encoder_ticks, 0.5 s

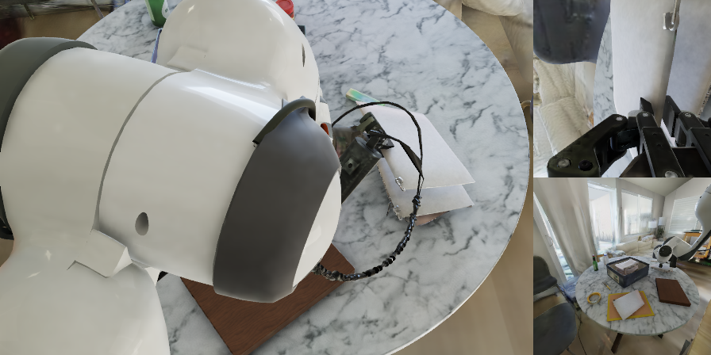R joints -38 21 18 -130 -117 137 56, 549 -296 110, 38 -74 -56, -23 51 -83, 18. Camera -10 -192 869, 55 10 -83, 5 -99 -9
1621,2290,2253,567,722,3607,2684,18

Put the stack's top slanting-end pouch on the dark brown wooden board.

1619,2274,2253,554,746,3607,2659,0
